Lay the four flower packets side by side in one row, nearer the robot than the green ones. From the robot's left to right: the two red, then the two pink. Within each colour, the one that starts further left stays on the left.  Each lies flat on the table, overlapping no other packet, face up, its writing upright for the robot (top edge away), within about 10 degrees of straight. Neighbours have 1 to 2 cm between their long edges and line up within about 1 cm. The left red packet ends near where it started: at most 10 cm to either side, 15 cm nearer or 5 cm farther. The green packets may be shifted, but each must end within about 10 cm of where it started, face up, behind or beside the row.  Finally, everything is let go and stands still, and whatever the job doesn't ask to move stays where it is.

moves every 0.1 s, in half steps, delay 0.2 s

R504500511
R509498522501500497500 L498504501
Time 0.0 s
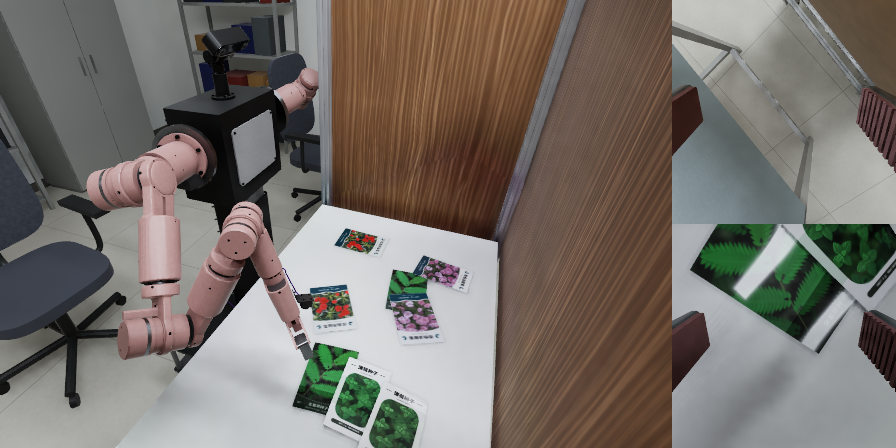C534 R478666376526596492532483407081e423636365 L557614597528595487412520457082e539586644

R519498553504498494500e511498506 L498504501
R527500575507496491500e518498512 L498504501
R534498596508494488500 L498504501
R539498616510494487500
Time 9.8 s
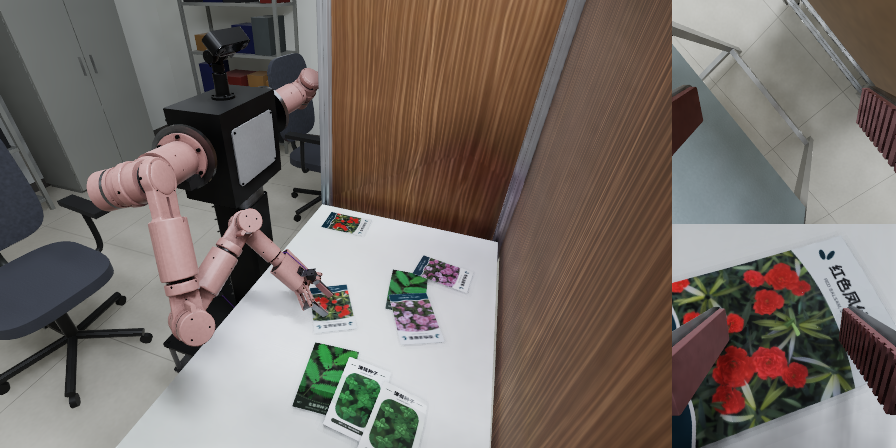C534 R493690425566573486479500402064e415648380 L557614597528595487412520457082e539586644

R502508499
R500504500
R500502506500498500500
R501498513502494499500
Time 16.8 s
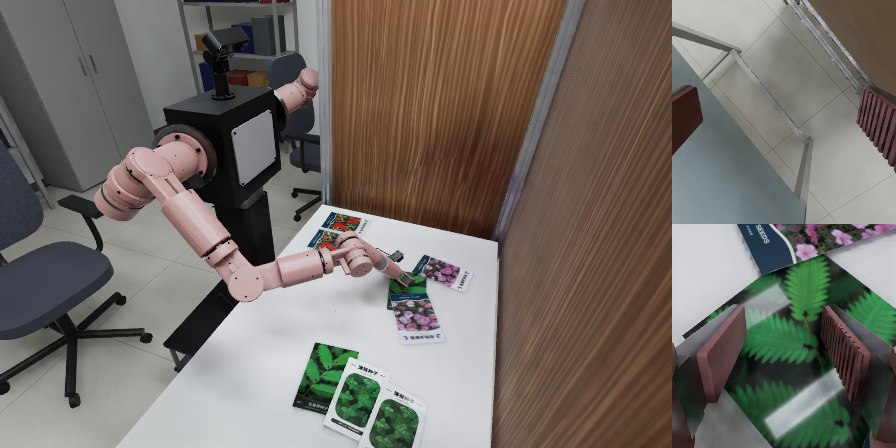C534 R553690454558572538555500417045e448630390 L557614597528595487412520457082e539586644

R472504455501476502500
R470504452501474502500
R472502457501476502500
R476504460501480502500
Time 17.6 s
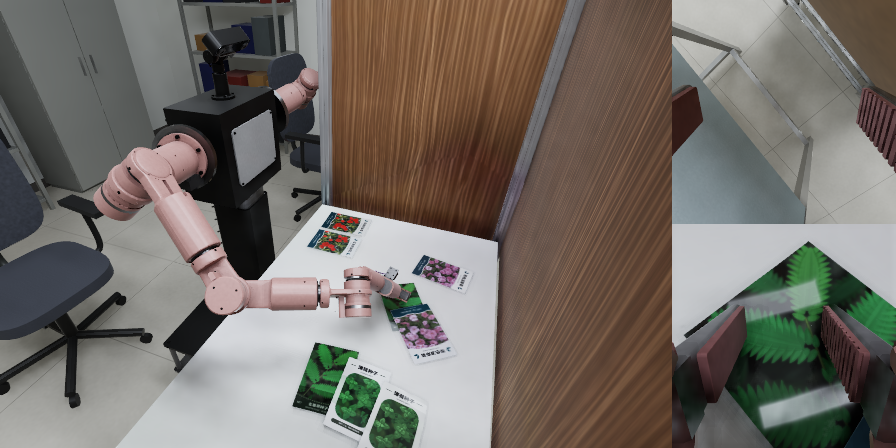C534 R542690439541572556581500441045e444628380 L557614597528595487412520457082e539586644

R496500495e497506503
R499502496e497508503
hold
hold
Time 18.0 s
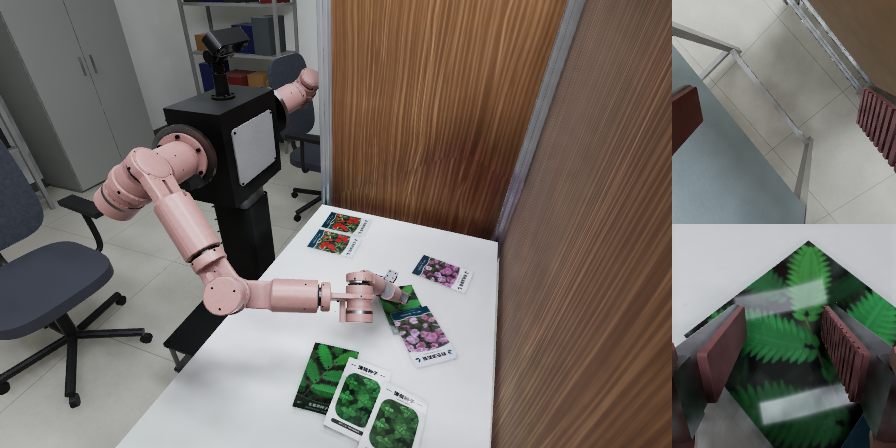C534 R542690438539573556582500443045e445627379 L557614597528595487412520457082e539586644

hold
R500498500
R503496501
R504494500
R506492500
R506484500
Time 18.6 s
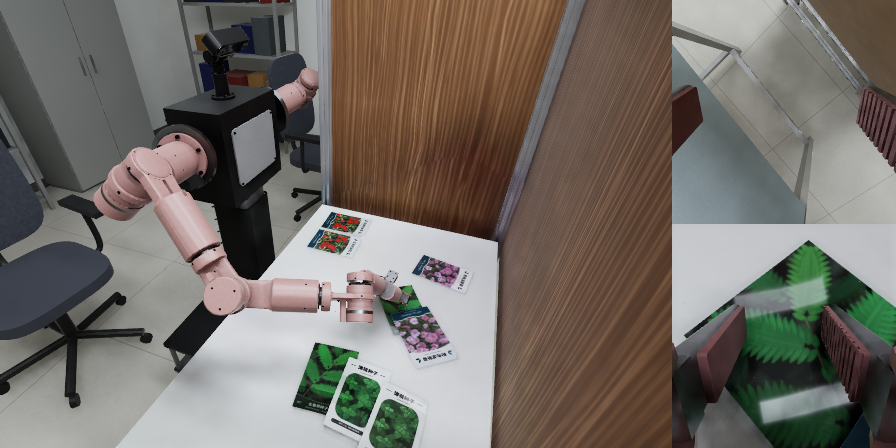C534 R542690437539573556582500443045e445627380 L557614597528595487412520457082e539586644

R503478501
R509466507501506497500
R518456512502514495500
R537448528505530491500
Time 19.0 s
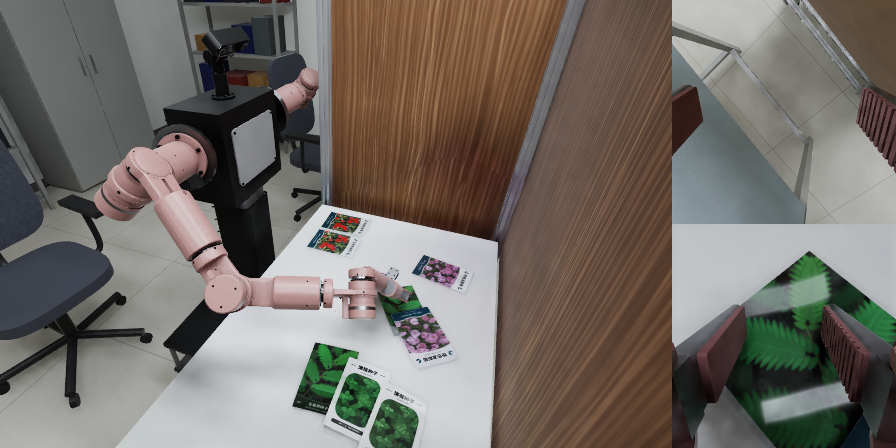C534 R542687438539573556581501442045e446626379 L557614597528595487412520457082e539586644

R551444542506546489500
R560450554506550487508
R567456562507552484508
R571464567507552484510e527532601
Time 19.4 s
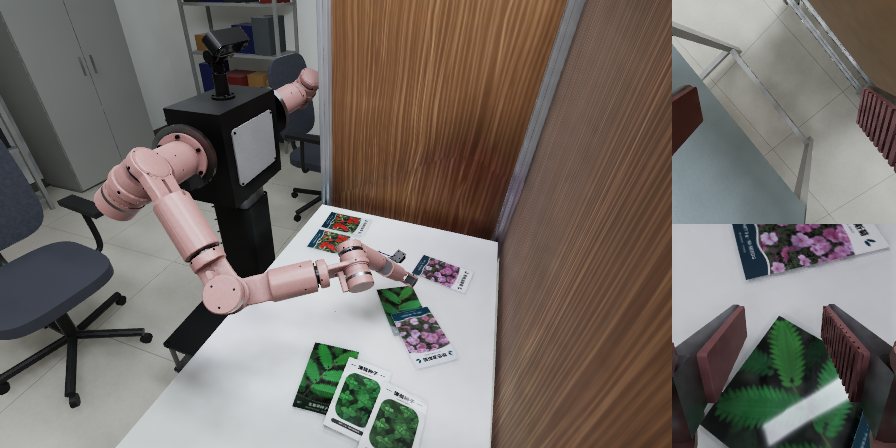C534 R552676443558569544562499421046e445627381 L557614597528595487412520457082e539586644

R570468574507550484506e527532635
R561490568509540490508
R554508561506528493506
R528532534503516497500
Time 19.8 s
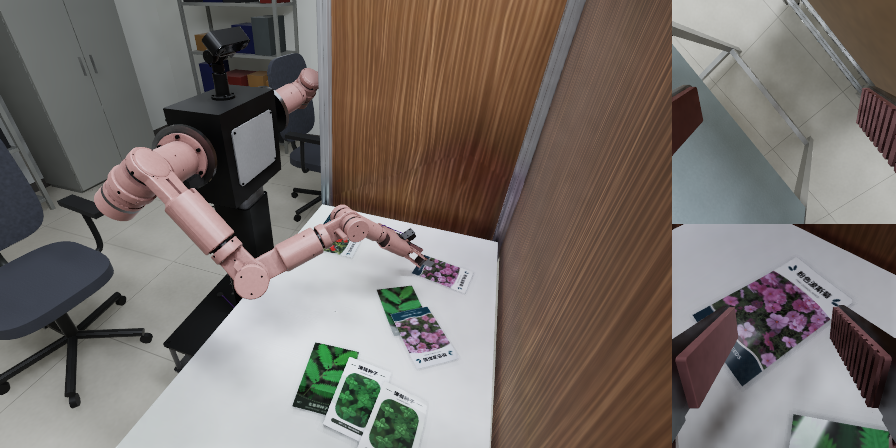C534 R568670458578559519524499403057e450632401 L557614597528595487412520457082e539586644

R503548518
R498534501
R498510501
hold
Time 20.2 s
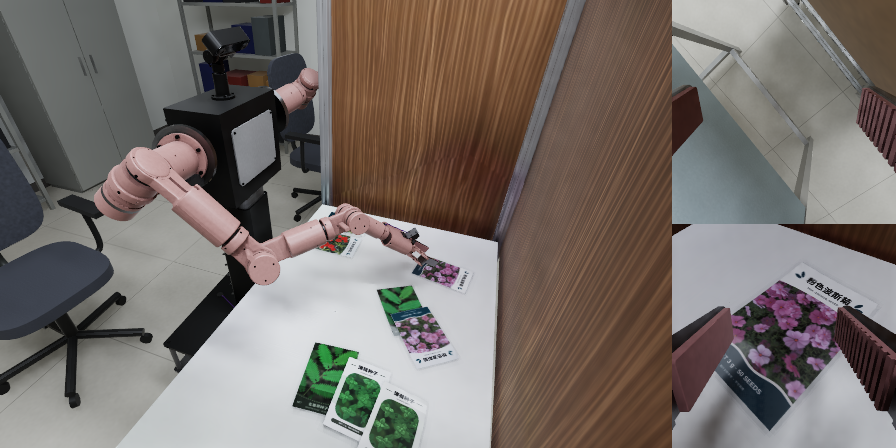C534 R572678461580558514517500401060e451633413 L557614597528595487412520457082e539586644

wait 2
R510512503
R517526504
R523542508
R530550512
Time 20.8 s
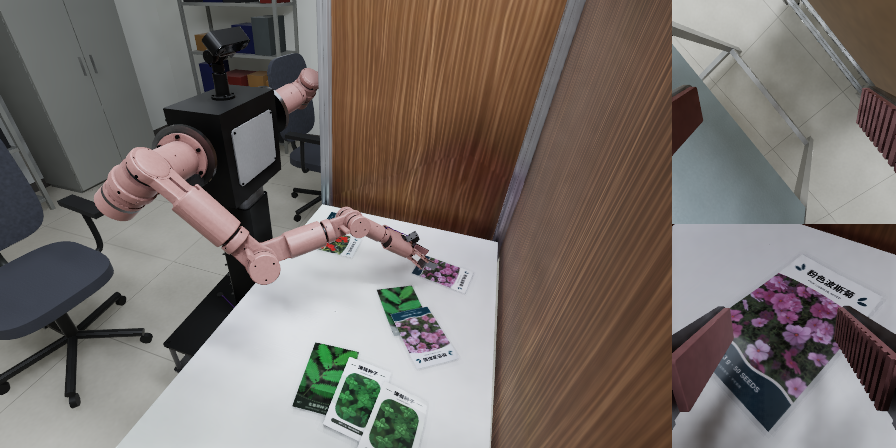C534 R573679462581557514517501401060e451633415 L557614597528595487412520457082e539586644

R526546511
R518538508
R510528505
R503522503
